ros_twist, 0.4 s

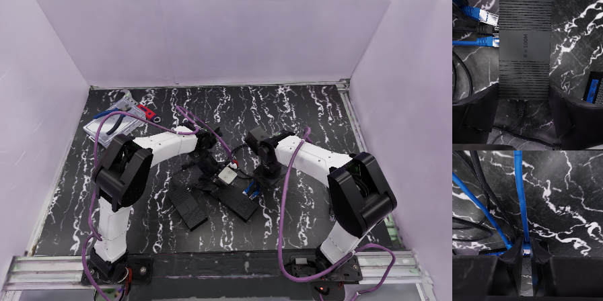R 244 -136 38, 7 -11 -99, -80 -59 0, 9. L 245 -6 28, -48 -56 -67, -77 64 1, 65. Camera -117 -14 843, 53 -1 -84, -2 -100 0

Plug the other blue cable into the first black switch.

right_twist: {linear: {x: -0.004, y: 0.003, z: 0.000}, angular: {x: 0.00, y: 0.00, z: 0.00}}
right_gripper: {position: 0.000}
left_twist: {linear: {x: 0.000, y: 0.000, z: 0.000}, angular: {x: 0.00, y: 0.00, z: 0.00}}
left_gripper: {position: 0.040}
